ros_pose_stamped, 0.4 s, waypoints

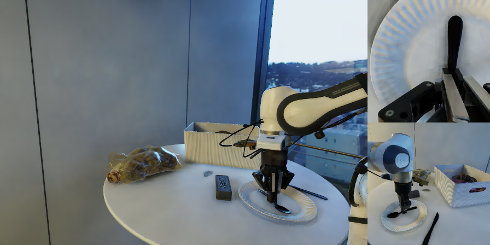R 245 -100 18, -7 3 -100, -55 -83 1, 11. Camera 36 476 338, 73 -66 -15, -67 -75 3
pose: {position: {x: 0.2449, y: -0.1002, z: 0.0181}, orientation: {x: -0.957, y: 0.288, z: 0.038, w: 0.005}}
gripper: {position: 0.0108}

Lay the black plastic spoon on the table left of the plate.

pose: {position: {x: 0.2467, y: -0.1001, z: 0.0190}, orientation: {x: -0.955, y: 0.295, z: 0.033, w: 0.002}}
gripper: {position: 0.0004}
